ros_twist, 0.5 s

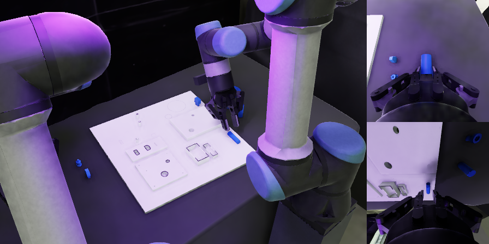R 333 -253 60, -48 6 -88, -14 -99 0, 27. L 526 267 30, -46 6 -88, 14 99 0, 30. Camera -272 427 835, 59 -48 -65, -63 -77 0

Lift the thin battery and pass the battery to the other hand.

right_twist: {linear: {x: 0.000, y: 0.000, z: 0.000}, angular: {x: 0.00, y: 0.00, z: 0.00}}
right_gripper: {position: 0.027}
left_twist: {linear: {x: 0.000, y: 0.000, z: 0.015}, angular: {x: 0.00, y: 0.00, z: 0.00}}
left_gripper: {position: 0.043}
